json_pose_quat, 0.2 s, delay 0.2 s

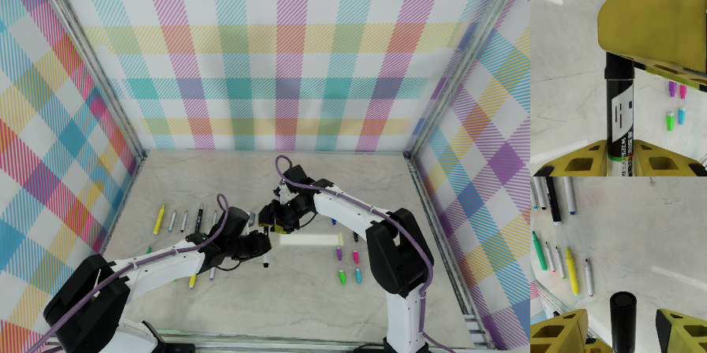R 343 22 105, -5 66 -75, 0 -75 -66, 43. L 277 28 104, 34 -61 -71, 2 -75 66, 15. Camera -80 4 868, 63 3 -77, 3 -100 -2
{"right": {"position": [0.343, 0.022, 0.105], "rotation": [0.352, -0.936, -0.006, 0.022], "gripper": 0.043}, "left": {"position": [0.277, 0.028, 0.104], "rotation": [0.344, 0.923, 0.072, 0.159], "gripper": 0.015}}

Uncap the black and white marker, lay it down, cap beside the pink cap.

{"right": {"position": [0.348, 0.028, 0.096], "rotation": [0.348, -0.937, -0.001, 0.011]}, "left": {"gripper": 0.000}}
